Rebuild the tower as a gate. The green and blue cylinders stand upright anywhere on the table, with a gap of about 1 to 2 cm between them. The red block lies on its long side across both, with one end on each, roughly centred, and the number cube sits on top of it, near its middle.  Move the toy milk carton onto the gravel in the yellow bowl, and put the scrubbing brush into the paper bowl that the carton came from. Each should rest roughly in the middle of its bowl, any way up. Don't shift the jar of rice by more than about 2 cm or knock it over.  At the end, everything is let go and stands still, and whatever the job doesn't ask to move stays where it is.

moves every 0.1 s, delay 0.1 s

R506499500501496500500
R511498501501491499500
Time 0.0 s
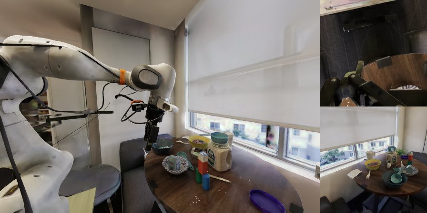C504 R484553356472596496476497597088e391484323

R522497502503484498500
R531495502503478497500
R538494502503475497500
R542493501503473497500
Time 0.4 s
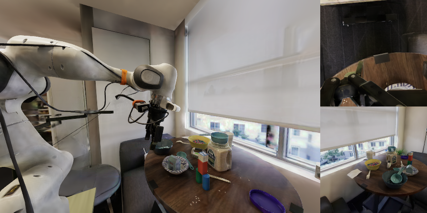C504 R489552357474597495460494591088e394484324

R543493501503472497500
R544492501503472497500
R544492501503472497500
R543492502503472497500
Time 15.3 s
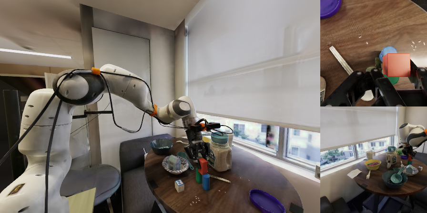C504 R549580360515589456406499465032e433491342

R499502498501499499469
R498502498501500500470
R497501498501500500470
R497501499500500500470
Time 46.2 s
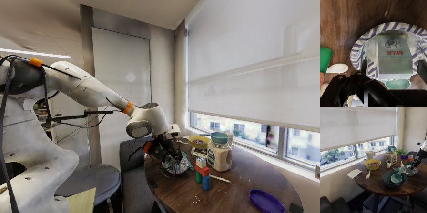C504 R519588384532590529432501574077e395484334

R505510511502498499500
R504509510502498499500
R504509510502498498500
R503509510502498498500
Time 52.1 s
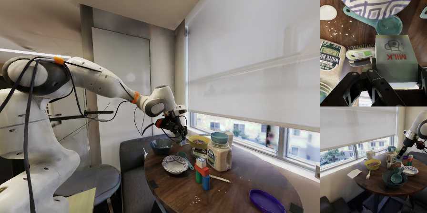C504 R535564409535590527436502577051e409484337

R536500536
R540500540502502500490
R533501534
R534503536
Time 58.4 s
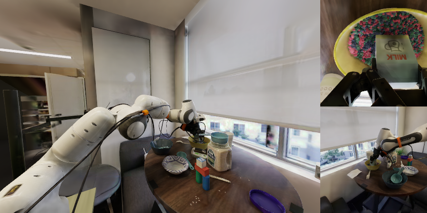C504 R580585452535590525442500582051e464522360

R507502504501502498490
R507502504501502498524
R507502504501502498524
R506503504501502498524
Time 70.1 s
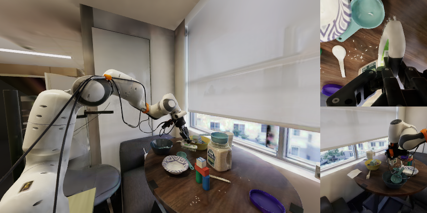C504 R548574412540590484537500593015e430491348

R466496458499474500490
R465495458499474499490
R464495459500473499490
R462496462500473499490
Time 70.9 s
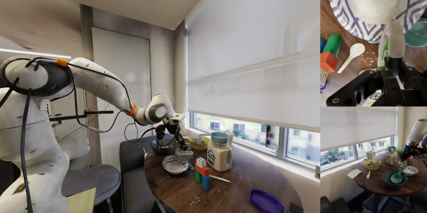C504 R534576392543590505487500599015e410484332

R473499491500487499490
R477499495500489499490
R480498497500490499490
R481498498500490500490
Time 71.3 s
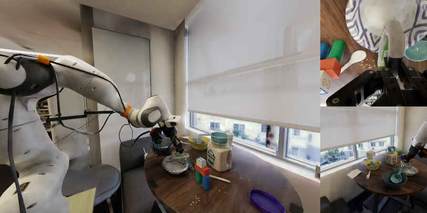C504 R528577390542590510476501597015e404483328

R482498497501491500490
R483497497501492499490
R484497497501492499490
R484497497500492499490
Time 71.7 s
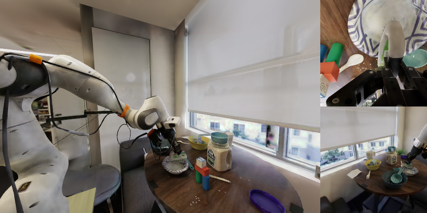C504 R525579389541590513468500595015e402483325

R486497498500494500490
R489495500501495500490
R491494501501497499490
R493494502
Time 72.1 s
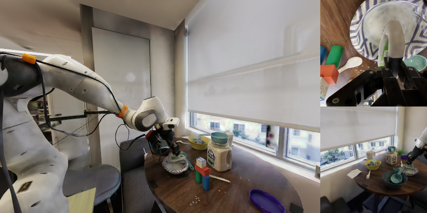C504 R523579388540590515465500594015e400484324

R494494501
R494495501
R495495501
R496496500
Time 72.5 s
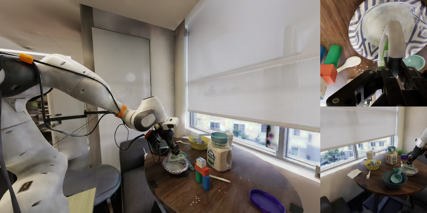C504 R522578389541590516464500593015e399484323

R498498499
hold
hold
hold
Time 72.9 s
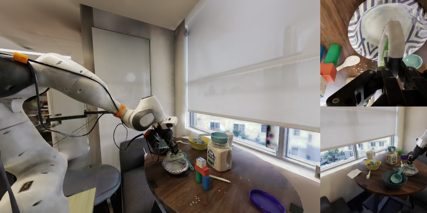C504 R522577388541590517463500593015e398484322

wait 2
R502510501
R503519501
R504525502
R506528503
R507524502
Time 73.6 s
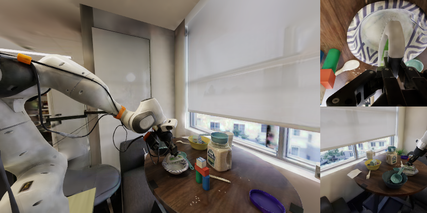C504 R521582389540590517463500593015e400484323

R507519502
R507512501
R506506500
R506503500
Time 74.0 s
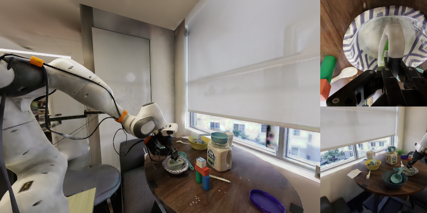C504 R521587389540590516462500593015e403483325

R505502499
R505502499500501499530
R505502499500501499530
R505502499500501499528
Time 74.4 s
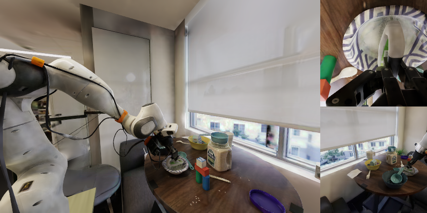C504 R522587389540590517462500593025e403483325

R503502499500501500520
R502502500500501500511
hold
hold
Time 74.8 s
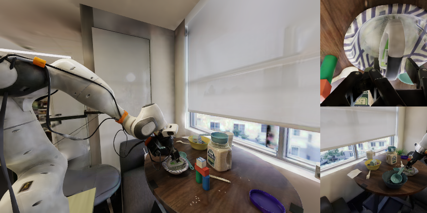C504 R523587389541590516463500593045e404483326

hold
hold
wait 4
R496489498
R491479496
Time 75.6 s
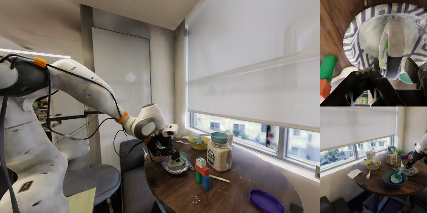C504 R523587389541590516463500593045e403483325

R484461493499501502540
R478445490498501504540
R477432490497500509540
R478426492496500513532
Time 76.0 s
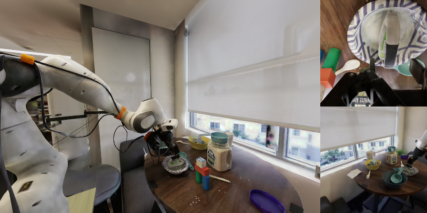C504 R521576387539591514464502593065e398484322

R480425495496499516523
R482427501496498518515
R487451505497497514506
R491474508499496510500
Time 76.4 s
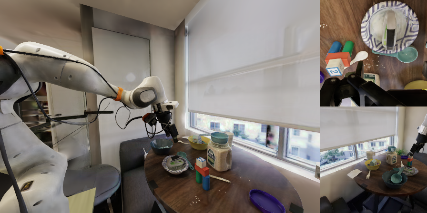C504 R517553384529596508467502594088e394484319

R494495510500496507500
R494505509501496506500
R494506509501496505500
R493503508502496505500
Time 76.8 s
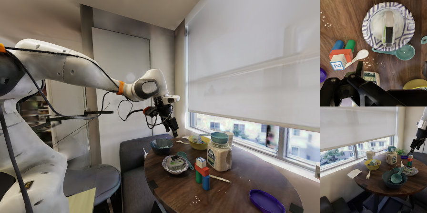C504 R517552384526596507466503594088e395484320

R494500506502497504500
R496499503501498502500
R498499501
hold
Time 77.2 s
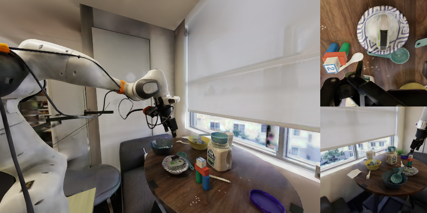C504 R515552386523597508463500593088e396484321

hold
hold
hold
hold
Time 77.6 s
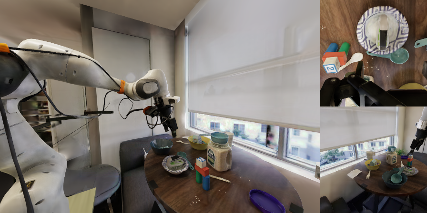C504 R515552386522597509463500593088e396484320

hold
hold
hold
hold
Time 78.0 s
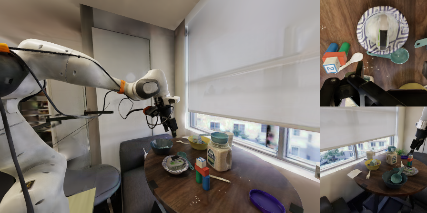C504 R515552386522597509463500593088e396484320

hold
hold
hold
hold
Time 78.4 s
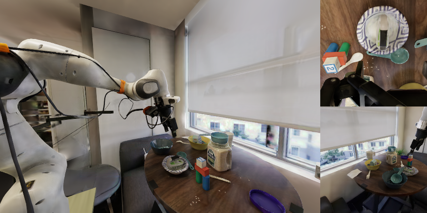C504 R515552386522597509463500593088e396484320

hold
hold
hold
hold
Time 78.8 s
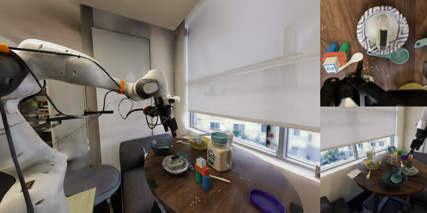C504 R515552386522597509463500593088e396484320

done
